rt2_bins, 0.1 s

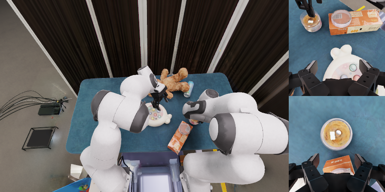R 365 -301 105, 5 4 -100, -81 -59 -6, 72. L 448 -83 146, -37 -44 -82, -76 65 0, 85. Camera -114 39 1102, 56 1 -83, -2 -100 -3

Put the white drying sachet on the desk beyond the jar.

0 136 122 125 129 126 136 162 128 128 128 128 128 128 0
